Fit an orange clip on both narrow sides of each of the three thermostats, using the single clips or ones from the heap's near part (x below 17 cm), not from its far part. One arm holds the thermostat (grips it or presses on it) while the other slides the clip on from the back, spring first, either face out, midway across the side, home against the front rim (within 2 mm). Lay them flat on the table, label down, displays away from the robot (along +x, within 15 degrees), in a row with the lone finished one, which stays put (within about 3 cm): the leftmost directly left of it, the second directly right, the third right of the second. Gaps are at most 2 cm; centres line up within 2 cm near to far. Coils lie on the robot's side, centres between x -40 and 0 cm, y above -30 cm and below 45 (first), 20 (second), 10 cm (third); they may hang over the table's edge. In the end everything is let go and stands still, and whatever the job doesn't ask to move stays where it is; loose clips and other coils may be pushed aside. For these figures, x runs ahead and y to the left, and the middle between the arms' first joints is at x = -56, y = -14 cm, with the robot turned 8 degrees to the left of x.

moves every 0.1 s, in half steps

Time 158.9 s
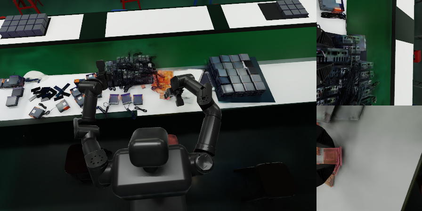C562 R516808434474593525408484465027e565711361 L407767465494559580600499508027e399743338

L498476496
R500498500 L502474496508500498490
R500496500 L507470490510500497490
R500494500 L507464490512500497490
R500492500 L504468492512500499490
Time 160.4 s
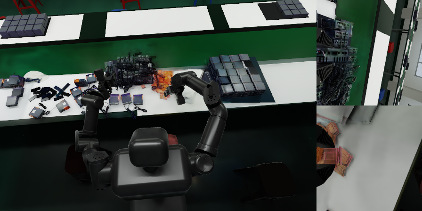C562 R515796432473592528409486460027e571703358 L415760458503536593598480504027e396761323

R492480494512488499490 L517494489513500487490
R488482493518482497490 L521486487517500483490
R485484489522480495490 L525492485517500481490
R483488487524478495490 L523492485515500481490
R481488483522478495490 L521490485513500479490
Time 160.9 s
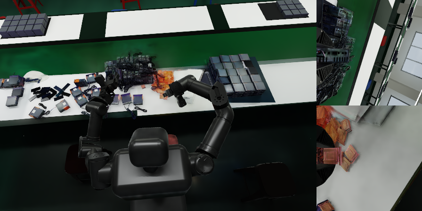C562 R513793431472588538416497446027e578701355 L420759456508525597594466501027e399768317

R483486485522478495490 L521488485513500477490
R481486485522478495490 L523490485511500477490
R483488483520480493490 L523492483509498478490
R483486485520482493490 L523488483509498476490
R483484487520484495490 L523488485509498476490
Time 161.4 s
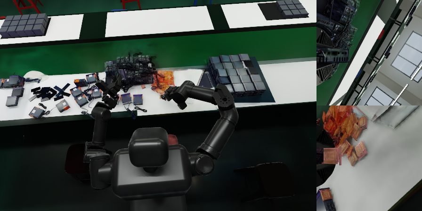C562 R508789427468580551429516431027e584700352 L427759452512514598584446498027e406775311

R485486485518484495490 L521488485507498476490
R483486485518484493490 L521488483505498474490
R483484487518486493490 L519488485503498474490
R483484487516486495490 L519490485501498474490e509508486
R485484489516486495490 L519488485501496476490e503506488
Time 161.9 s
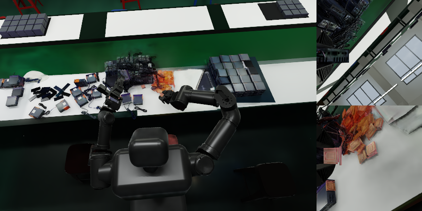C562 R504785424465572560440532426027e586698351 L433758448513509599569428498027e412779307

R485484489516488495490 L523490483499498478490
R483484487516488495490 L527492483497498476490
R483484489516486495490 L523490485497496474490
R483482489516486495490 L519488485495496474490e502504494
R483480489518488495490 L519488485493498476490e490500495
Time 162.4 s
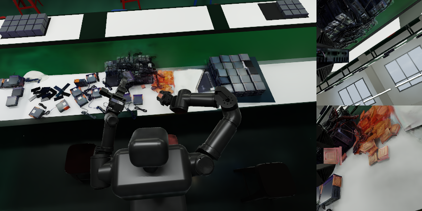C562 R499781422462564566451547426027e587697350 L439759444513512598551414504027e416781305

R486486491510492499490 L513488491499500488490
R486488491510492499490e496486500 L513488491499498490490
R484480493516490495490e494484500 L513490489495496486490
R481482489514488493490 L517488489495498484490e488496501
R478480491514488495490 L513488491497498484490e478494503
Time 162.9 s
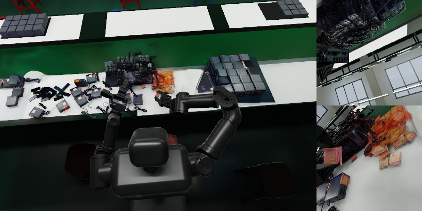C562 R495776420458558570459557429027e586695350 L443759442513516598539409510027e416781305

R480480491514488495490 L513488491497498488490
R479480489514488495490 L517488491495500488490
R484484493510490497490 L510488493497498488490
R484484493508490496490 L508488494497498490490e486494507
R480480495510490497490 L508488492495498488490e477490509
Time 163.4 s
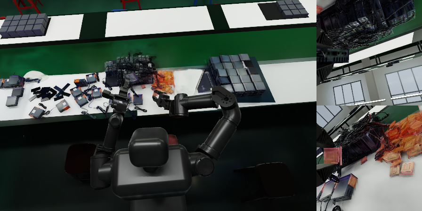C562 R491772419454552572467565431027e585693350 L446759440514520597530406515027e416781305

R476478495512488497490 L512486493495498490490
R480480495512488495490 L515486491495498490490
R480480495510488495490 L512488493495498488490
R478480497508488494490 L510488493495498488490e487492509
R480478499508488494490 L508486492495498490490e479490511
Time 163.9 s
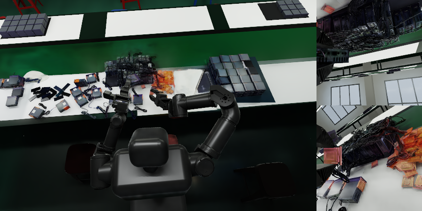C562 R485766418447547571478573435027e582690351 L449759438514527595519405524027e416780307

R480478499508488496490 L510486493496500492490
R484484499506492496490 L512488495496500492490
R482484499506492496490 L508490494494498492490
R480480503506490494490 L508486494494498492490e489490513
R480478505504488494490 L510486495494498492490e483488515
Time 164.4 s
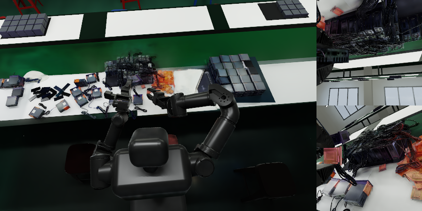C562 R480762418443546568488577438027e580687351 L451759437516532593512406531027e415779309

R482476507506488494490 L510486493494498492490
R484478507506490496490 L512488493496500492490
R484480505504492496490 L510488495494500492490
R484480507502492494490 L508490494492498492490e491490516
R484480507502490494490 L508484494494498492490e487488517
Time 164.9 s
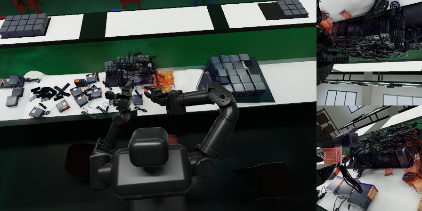C562 R476758419439547564497579439027e578684351 L454759436517538591505408538027e415778312

R483478509504492496490 L508486494494498494490
R486482507502494496490 L508488494496498494490
R490486503502494498490 L506488496498500494490
R492484506502494498490 L506490494496500494490e487490513
R492488508500496496490e488484497 L506490494494498494490e487486517
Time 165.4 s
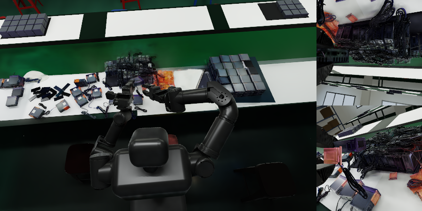C562 R473754420437548561503580440027e576682350 L455759434518543589499410544027e415776314

R491486510502496496490e486484499 L508488494494498494490
R492490506 L510488495494500494490
R494492506500496498490 L508488494496500494490
R492492504500496496490 L506488496496498494490e489488515
R496490506 L504490496e485486515
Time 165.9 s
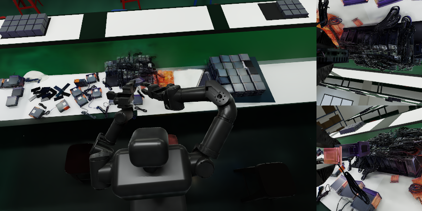C562 R471753421437550559508580441027e574679350 L457759433520547586494413549027e414775317

R496492504500498498490 L504488496498500498490
R498492504 L506492496494500496490
R496490504502496500490 L506490496496498496490
R494492504 L504490498496498496490
R498494506500498498490 L504492498496498496490e485484515
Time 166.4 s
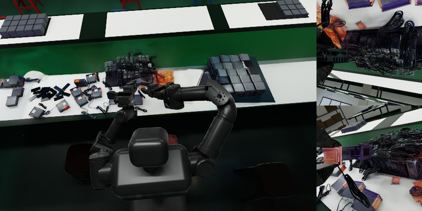C562 R470752422436551558510580441027e574679350 L459759432521551583492416554027e415773320

R496496504 L504492498496498496490e481482517
R496494504 L504490496496500498490
R496494502500498498490 L506490496496500496490
R496494502 L504490498
R496492504 L504492498498498496490e487486511
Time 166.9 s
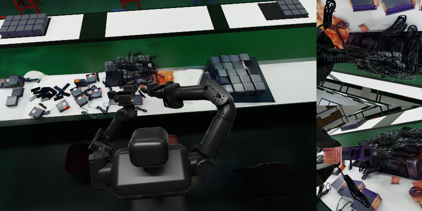C562 R469751422437552557512579440027e573678350 L460758431522554581489419557027e413771323

R496492502502498498490 L502494496496498496490e483482515
R494492502 L502490496496500498490
R494492504500498500490 L506490496496500496490
R498494504 L502492500
R498496502 L500494500e492494504
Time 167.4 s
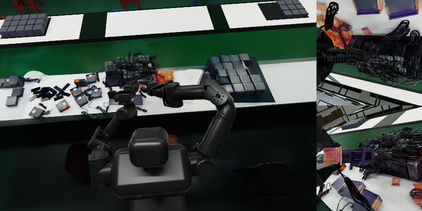C562 R469750423436553556513579440027e572678350 L461758431523556579487421560027e412768325

L498494500e492494504
L498492500
L500492500
L500494500
L500496500
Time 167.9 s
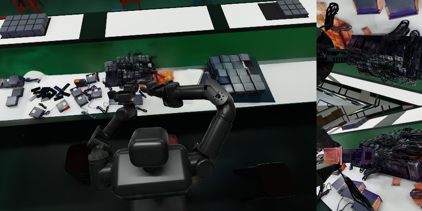C562 R468750423436553556513579441027e572678350 L461758431523556579486421560027e411768325

hold
hold
hold
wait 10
R500502504500498500507
R500504508
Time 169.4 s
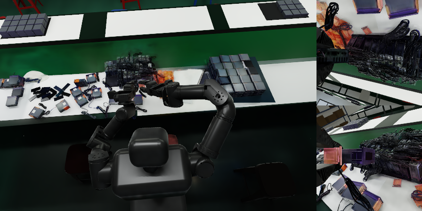C562 R468750423435552556514580441027e572678350 L461758431523556580486421560027e411768325

R503510512500498502500
R503514512
R507516514498500502500
R505512514
R509510513
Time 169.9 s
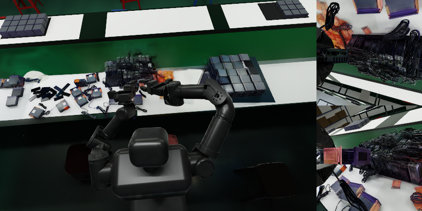C562 R468752426433551555513580441028e572681352 L461758431523556580486421560027e411768325

R513508511
R517508511
R517508511
R514506507
R516508509
